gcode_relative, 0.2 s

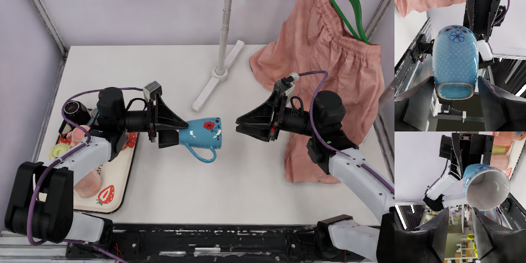R 236 -69 278, 28 96 -4, 3 -6 -100, 35. L 240 76 231, 7 -99 -7, 4 -7 100, 64. Camera -170 17 948, 50 3 -87, 1 -100 -3

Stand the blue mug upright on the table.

T1 G91 G1 X-0.1 Y1.8 Z0.1 A1.0 B1.5 C1.0 S34.0
T2 G91 G1 X-0.7 Y-5.0 Z1.7 A-0.9 B0.2 C-0.5 S23.0
